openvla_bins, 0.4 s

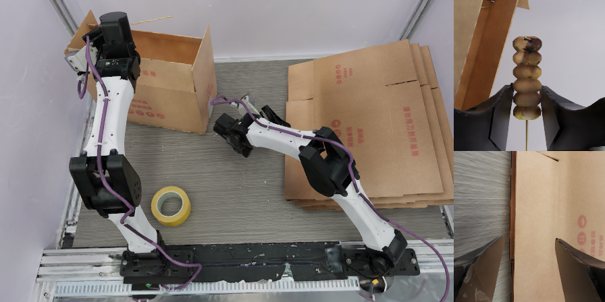R 168 -73 1039, 59 -44 68, 59 -34 -73, 63. L -299 -322 856, -55 -51 66, -31 -60 -73, 31. Camera 963, -5 -47 -88

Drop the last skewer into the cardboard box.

128 128 128 128 128 128 191 128 127 130 128 128 128 181
